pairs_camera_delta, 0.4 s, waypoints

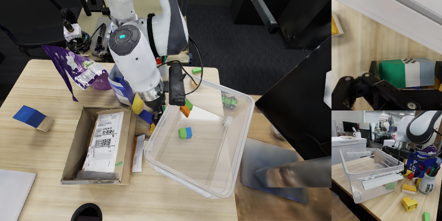R -10 15 598, 22 47 86, 1 88 -48, 85. Camera 554, 1 -46 -89

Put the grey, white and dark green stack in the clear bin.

position x=+0 y=-1 z=+0 rotation rx=+0.0 ry=+0.0 rz=+0.1 grip=-44
